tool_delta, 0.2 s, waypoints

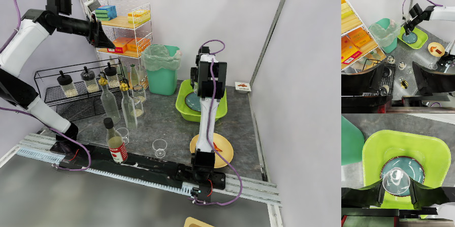R 174 573 867, 3 82 57, 100 0 -5, 63. L -263 270 750, 82 33 47, 50 -1 -87, 83. Camera 682, 0 68 73, 100 0 0

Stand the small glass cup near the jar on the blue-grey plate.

R497500503500499500477 L500500500500500500501
